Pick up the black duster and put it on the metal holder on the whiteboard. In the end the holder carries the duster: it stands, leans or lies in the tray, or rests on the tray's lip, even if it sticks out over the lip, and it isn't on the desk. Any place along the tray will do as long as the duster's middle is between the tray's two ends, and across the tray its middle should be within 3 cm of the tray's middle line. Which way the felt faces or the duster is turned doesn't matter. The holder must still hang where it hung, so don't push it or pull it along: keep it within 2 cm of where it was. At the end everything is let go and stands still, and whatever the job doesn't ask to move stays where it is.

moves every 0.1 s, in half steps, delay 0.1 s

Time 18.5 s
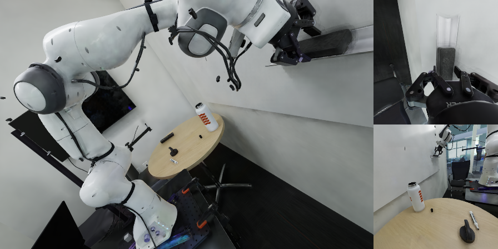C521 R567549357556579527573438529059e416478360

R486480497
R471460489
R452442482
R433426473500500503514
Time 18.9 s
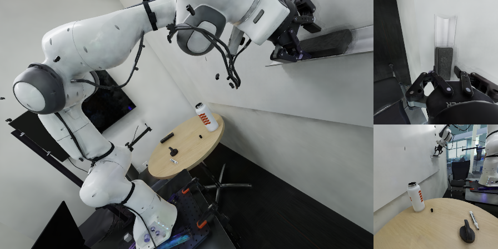C521 R567546357557578527572437529059e415478360

R416416467498500504514
R415426468500502506525
R416440472500502506516
R430462481500502506513
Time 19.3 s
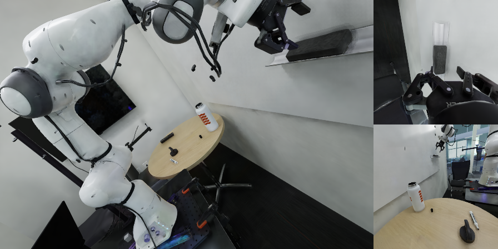C521 R561534353557578527572437530077e408475359

R444478487500504506506
R458496493500504506500
R468506495500504506500
R472510496500504506500
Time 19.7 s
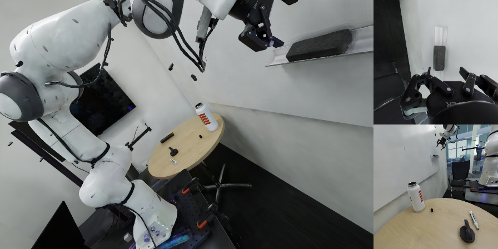C521 R556528351557578528572437530087e402473359

R475510497
R476508495
R476506495
R479504498
